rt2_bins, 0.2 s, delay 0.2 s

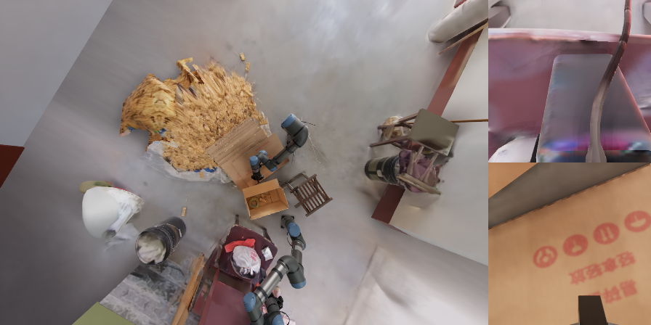R 381 30 196, -26 65 -71, -96 -11 25, 0. L 323 756 535, 16 -7 -98, 44 90 0, 47. Camera 536 -86 1701, 0 -4 -100, -100 -8 0

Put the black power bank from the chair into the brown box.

0 128 128 128 128 128 128 253 128 128 127 128 128 128 235
